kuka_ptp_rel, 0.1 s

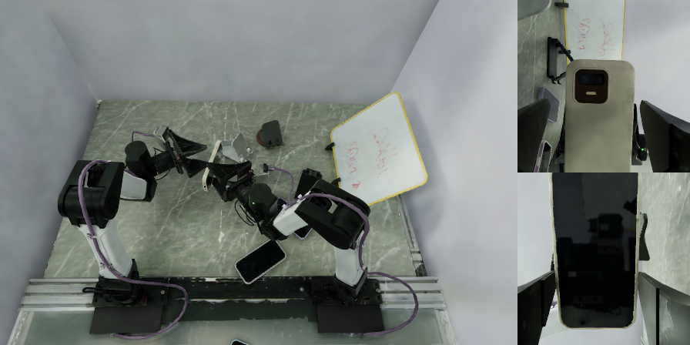R joints 53 111 39 72 16 90, 310 81 158, 81 59 0, -1 0 -100, 76. L joints -5 110 39 68 55 -87, 376 118 155, 51 -86 -2, 1 -1 100, 87. Camera -172 -12 954, 52 -4 -85, -1 -100 4

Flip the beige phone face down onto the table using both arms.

R: PTP_REL {A1 -0.04, A2 -0.04, A3 -0.07, A4 0.03, A5 -0.04, A6 0.00}
R: GRIP(59.8)
L: PTP_REL {A1 0.00, A2 -0.11, A3 0.05, A4 -0.40, A5 0.03, A6 0.30}
